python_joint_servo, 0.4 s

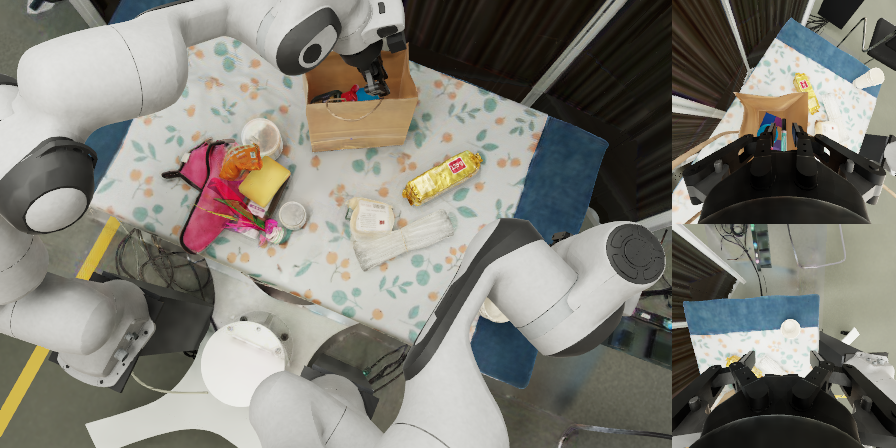R joints -11 -24 -19 -141 -9 118 22, 356 -472 295, 0 0 -100, -100 3 0, 85. L joints 5 24 -35 -101 -7 132 -6, 601 -98 254, 3 -38 -93, -87 -47 16, 27. Camera 149 -208 1248, 17 8 -98, 40 -92 -1
right.servo_j([-0.187, -0.419, -0.340, -2.459, -0.153, 2.054, 0.383])
right.gripper.move(0.085)
left.servo_j([0.089, 0.417, -0.605, -1.764, -0.130, 2.306, -0.111])
left.gripper.move(0.027)

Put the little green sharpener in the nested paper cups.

left.servo_j([0.077, 0.412, -0.592, -1.777, -0.121, 2.329, -0.122])
